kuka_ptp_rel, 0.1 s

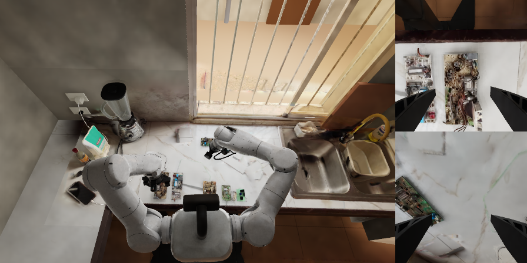R joints 18 -54 -31 -93 -87 -53 -11, 480 -74 102, 16 24 -96, -84 54 0, 82. L joints 115 71 -94 -130 8 -29 -15, 270 225 89, -6 1 -100, 5 100 0, 89. Camera -120 23 1229, 55 -2 -83, -3 -100 1

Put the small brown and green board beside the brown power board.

R: PTP_REL {A1 -0.62, A2 -5.94, A3 -4.16, A4 9.62, A5 -5.97, A6 7.16, A7 -10.13}
R: GRIP(81.0)
L: GRIP(89.8)
